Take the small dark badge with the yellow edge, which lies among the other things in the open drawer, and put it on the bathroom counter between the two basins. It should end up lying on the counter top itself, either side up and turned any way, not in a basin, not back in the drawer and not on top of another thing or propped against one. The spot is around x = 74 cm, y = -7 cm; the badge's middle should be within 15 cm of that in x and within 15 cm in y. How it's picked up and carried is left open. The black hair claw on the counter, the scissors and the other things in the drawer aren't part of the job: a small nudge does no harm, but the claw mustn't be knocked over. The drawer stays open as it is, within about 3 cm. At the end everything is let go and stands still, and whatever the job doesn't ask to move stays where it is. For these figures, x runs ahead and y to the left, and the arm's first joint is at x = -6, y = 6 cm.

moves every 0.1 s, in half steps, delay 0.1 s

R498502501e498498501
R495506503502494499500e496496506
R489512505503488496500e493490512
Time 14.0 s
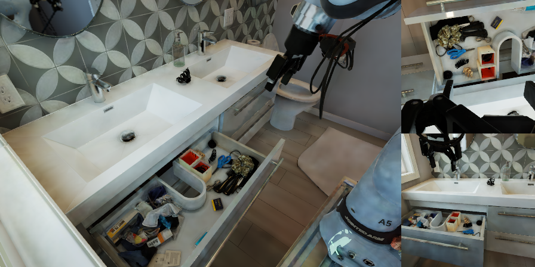C541 R554580390477597506428487432087e636506287

R480520510505478496500e486484522
R474530515508470494500e478476533
R467540518510460493500e471470541
R461550521511452490500e464466549
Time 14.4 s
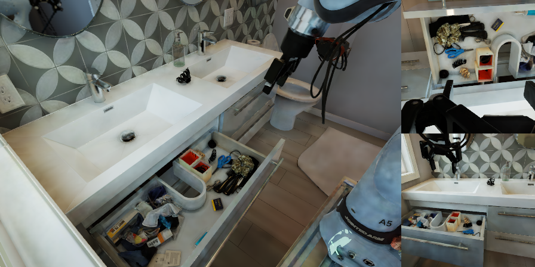C541 R552582391478597505435490425087e635504289

R455558522510446489500e454462557
R450566522512440488500e447460565
R445572520514434487500e441460571
R442580519514428487500e435462576
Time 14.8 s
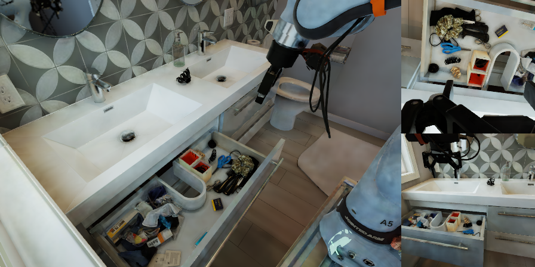C541 R546591393481598505457496410087e629499297

R441588515513422485500e427464579
R441594511513418485500e420468583
R439602507513414485500e412472585
R439606503513410485500e406478585
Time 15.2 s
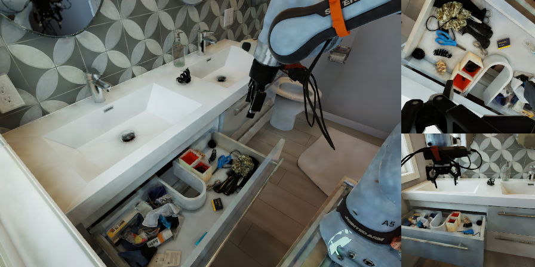C541 R538603394486599504494503400087e620495307

R441612497511406486500e401484585
R442616490511404486500e399492584
R444618485509404487500e396498583
R448620479509402487500e392506581
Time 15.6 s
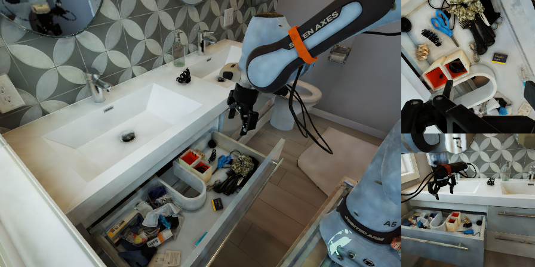C541 R530620392490599504540507409087e607492319

R450620475507402488500e392514574
R454620469506404490500e390520571
R458618465505406491500e392526566
R464614462503408492500e394532562
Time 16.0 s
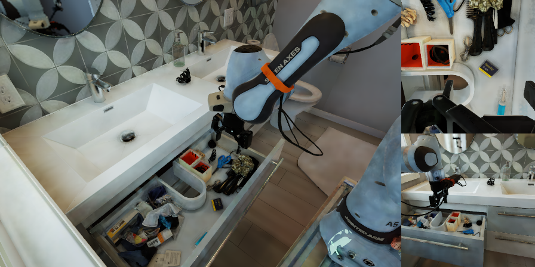C541 R524638386495600503578506438087e593494329

R467610458503410492500e398536556
R471606458502414495500e402540550
R475600457502418495500e405544543
R478594459500422496500e412546538
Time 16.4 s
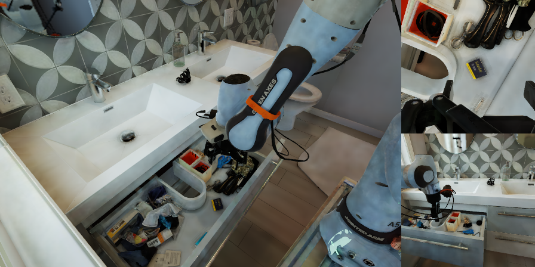C541 R521654378498600502598503478087e579498336

R481586460500428496500e420546532
R483578464499436498500e427544528
R486568467500442500500e436542524
R488558470500450500500e445538520
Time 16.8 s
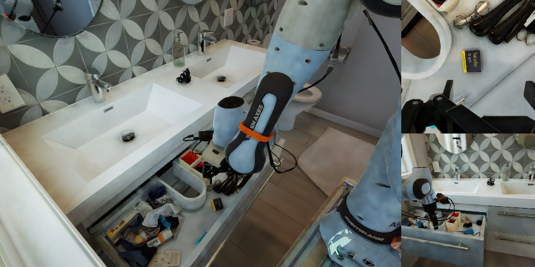C541 R520667370500600501599500513087e568504340

R489548477498458501500e456532515
R488536484498468501500e466526512
R485522492499478503500e478518509
R484512499501488502500e487510504
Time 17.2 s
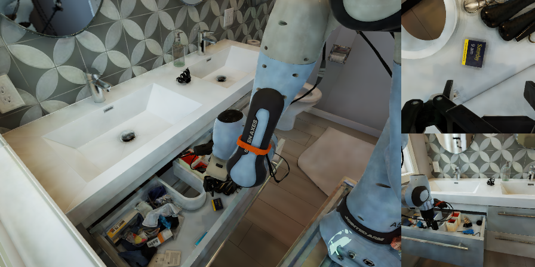C541 R521674365501600500594499533087e562508342

R486504502501494502500
R487500504
R487498504
R487498504
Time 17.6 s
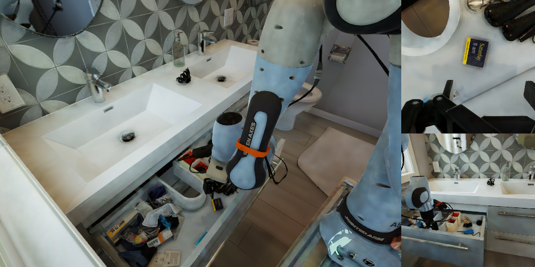C541 R520675365501600499594499535087e560509343

R489498505
R493500503
hold
hold
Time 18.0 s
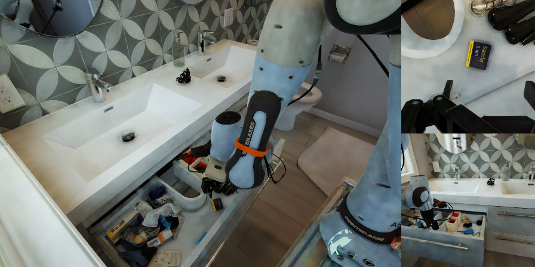C541 R519675366500600500593500536087e560509343

hold
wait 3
R496518502500500500463
R492538506500500500464
R488566508500502500467
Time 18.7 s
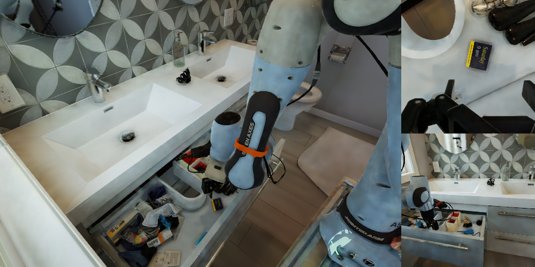C541 R519676366500600500593500537079e559511344

R488584508500502500477
R490578507500502500487
R494572505
R494562505
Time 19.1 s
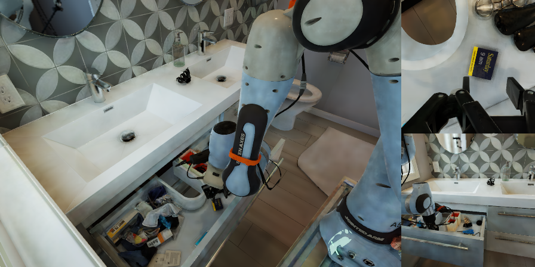C541 R518685366500600500593500537050e552518347

R495552507
R496540506
R496534506
R498526505
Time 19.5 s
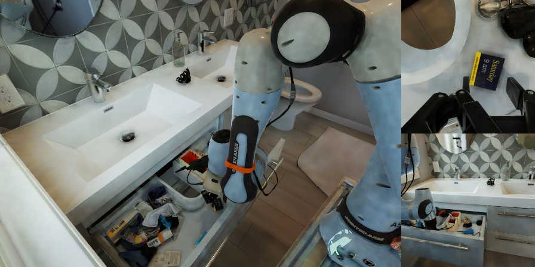C541 R517693366500600500593500537050e547524350

R498524505
R500520504
R500516504
R500514504
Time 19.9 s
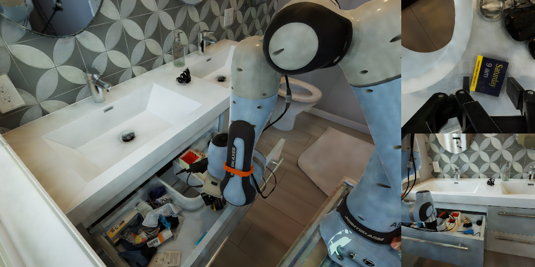C541 R517696366500600500593500537050e545528351

R500510504
R500510504
R500508504
R500506504
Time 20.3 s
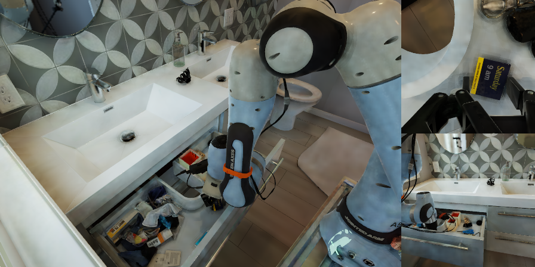C541 R517698366500600500593500537050e544529352

R500504504
R502502504
hold
hold
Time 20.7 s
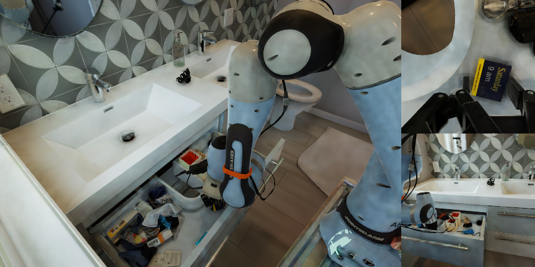C541 R517699367500600500593500537050e544530352

hold
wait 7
R499500498500502500460
R499500498500502500460
R501498497500500500460
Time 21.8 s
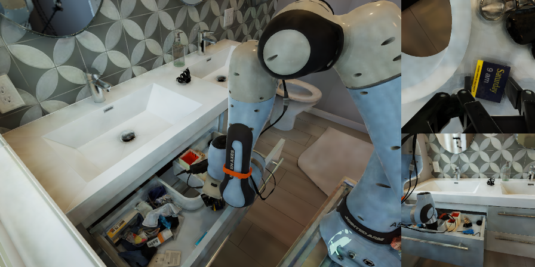C541 R517698367500600500593500536044e544530352

R500496496500500500460
R500496496500500500460
R500496496500500500460
R500496496
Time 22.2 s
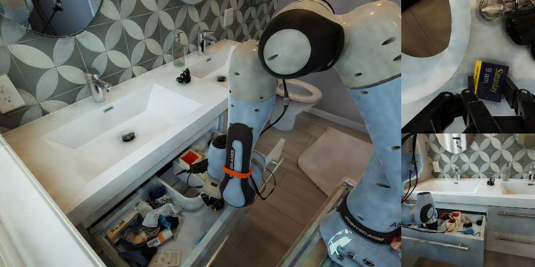C541 R517698367500600500593500536040e544529352

R500496496
R500496496
R500496496
R500482496
R500468496
R502428495
R502388495
R505398493
R511420490
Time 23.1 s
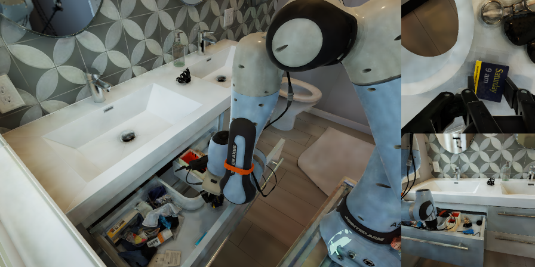C541 R515692368498600501593501536040e547525350

R514452489
R516476488497500495490
R514490489497500493490
R512492492497500495490
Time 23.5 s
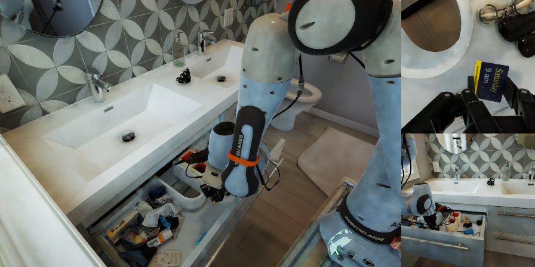C541 R516685367498600501593501536040e552518348

R505490496
R502490499
R500492500
R501496502
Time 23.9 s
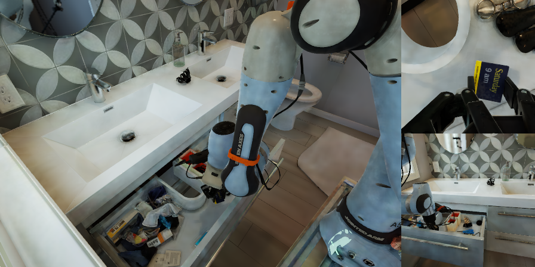C541 R517684366500600500593500536040e553517347

hold
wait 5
R501480502
R501460502
R500420504
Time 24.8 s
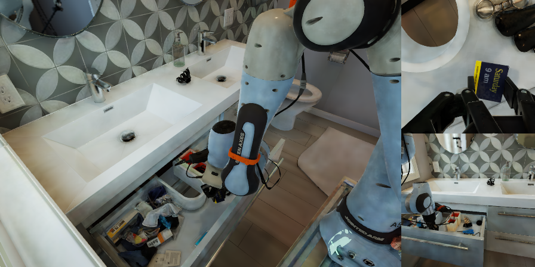C541 R517683366500600500593500536040e554516346

R499384507
R500360527
R500346547
R503348570
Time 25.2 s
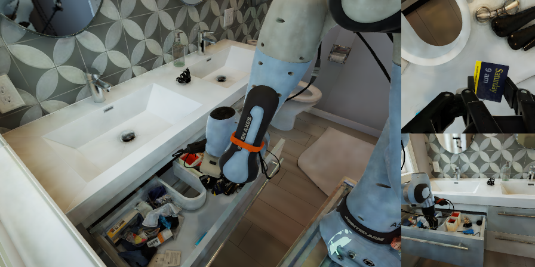C541 R515670368501600500594499535040e563507342

R506354586
R504362596498506501490
R498370601498512501490
R490378609498518501490
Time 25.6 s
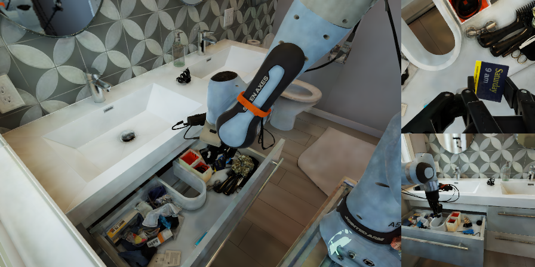C541 R516648380501600500595499532039e579498335

R486388618500522500490
R484412614500520500490
R484432610500520500490
R485450603500520500490
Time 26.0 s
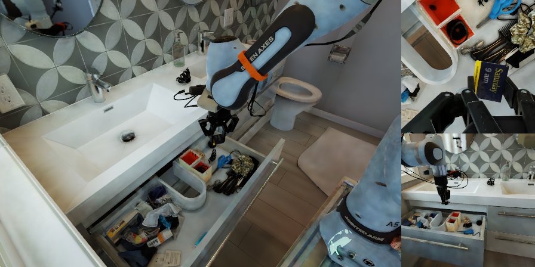C541 R515632395500600500598500521039e587495333

R485470576500514500490
R483480579499514498490
R480486587499516498490
R479486603499518498490
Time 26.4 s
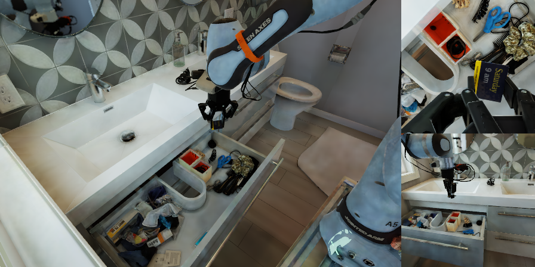C541 R514624405499600501599501514039e587495335

R481494589499514498490
R482498595499516498490
R482500600498516496490
R479500612498518496490
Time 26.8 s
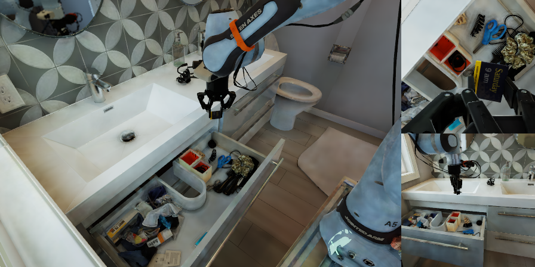C541 R513621416499600501600501506039e584497339

R481504594499514498490
R479508599499514498490
R481512603497516499490
R480510614497518499490
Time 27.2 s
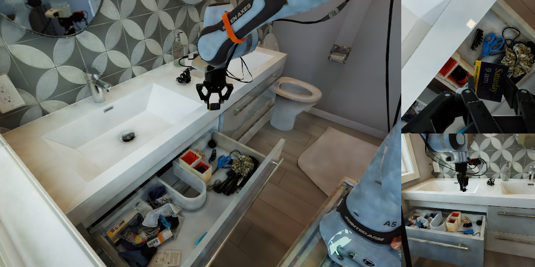C541 R512619427499600501600501499039e580500344

R482512597499514498490
R482516602499516498490
R480520605499516498490
R480518614499518498490
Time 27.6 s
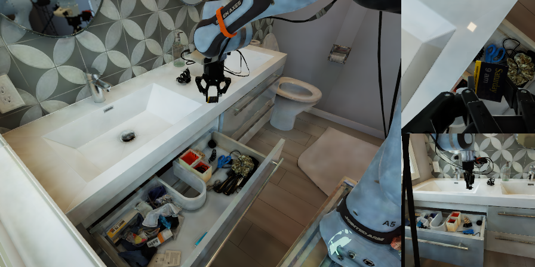C541 R511618439499600500600501491039e576504350

R482520597499514498490
R482522602499516498490
R481522607499516498490
R481520618499518498490
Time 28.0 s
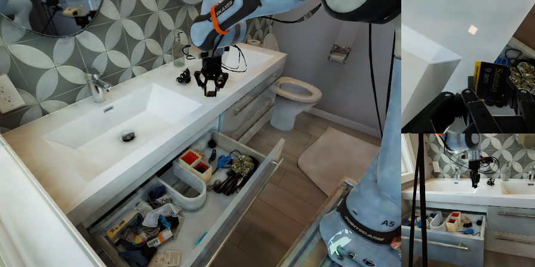C541 R510618450499600500599501484039e572509356

R484520601499514498490
R483524604499510498490
R483526608499506498490
R482524602
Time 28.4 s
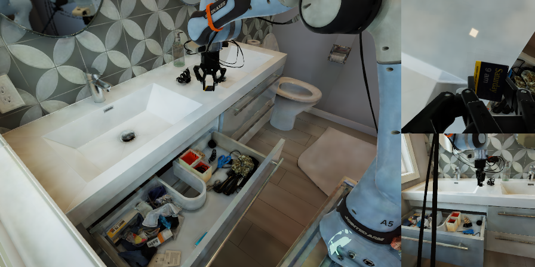C541 R509618461499600500597501478039e568516363

R484538601
R486550596
R486556587
R487562570
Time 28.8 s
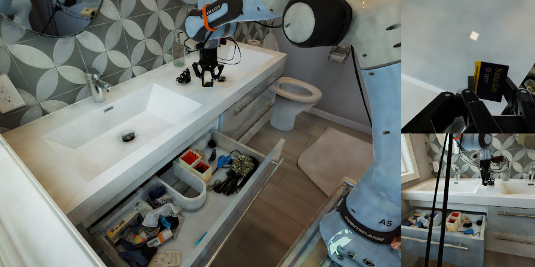C541 R508619472500600500597500475039e565524370

R489562556
R491558542
R494550534
R495540531
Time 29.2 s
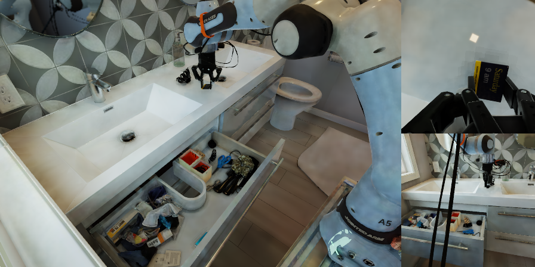C541 R507625477501600500597499475039e563531375

R498538528
R497538526
R498540523
R498540523
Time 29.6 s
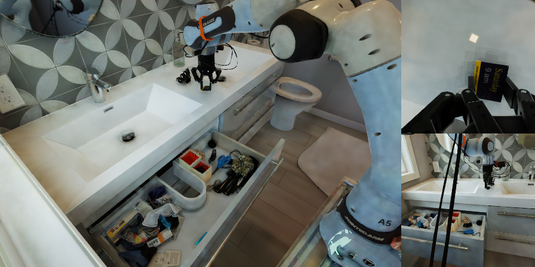C541 R506627478501600500597499475039e562533376

R498538523
R498536523
R497532526
R497528526
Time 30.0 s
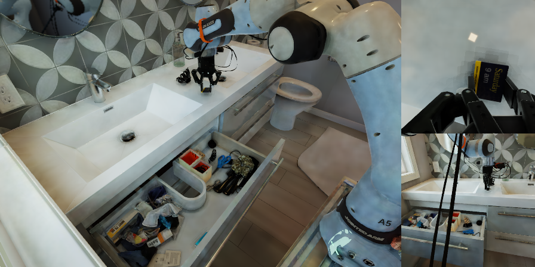C541 R507629477502600499597498475039e562534376

R497526526
R497526526
R497526526
R496524524
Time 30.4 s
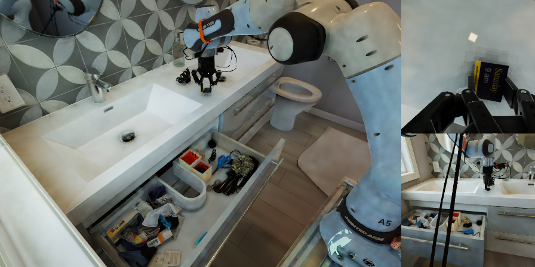C541 R507630478502600499597498475039e562534377

R495518518
R494510512
R495500503
R495500498
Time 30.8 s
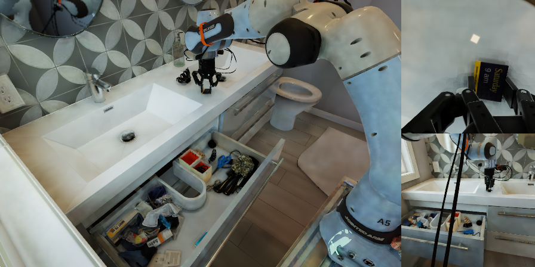C541 R507633481500600500597500476039e562537379

R498500496
hold
hold
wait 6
R503498496499502498522
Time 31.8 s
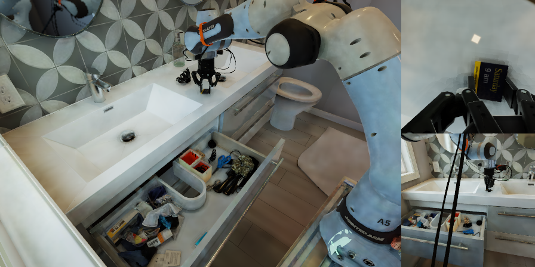C541 R506633481500600500597500476039e562538379

R503498496499502498522
R503496496499502498522
R503496496499502498515
R503478496499502498506
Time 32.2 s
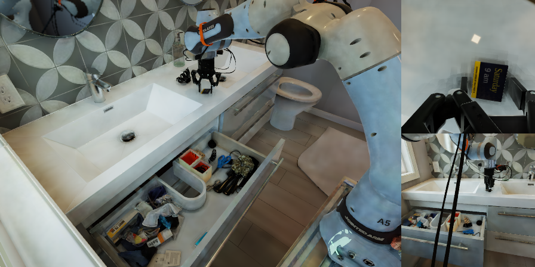C541 R506633481500600500597500476058e562538379

R503460496
R503414496
R505374496
R506388495
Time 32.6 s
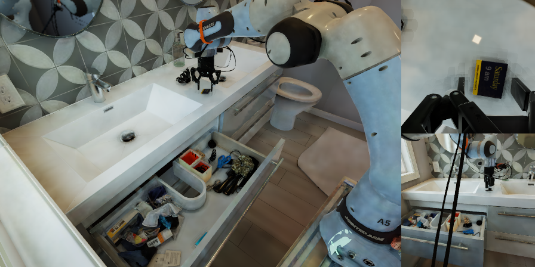C541 R505628481499600500597501477061e563537378

R510420493
R513462494
R513490494
R513498494497502495500
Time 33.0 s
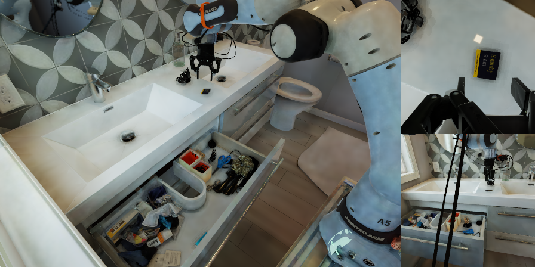C541 R505617481498600500597502477061e564533377

R512498497
R511496499
R507496501
R504494503
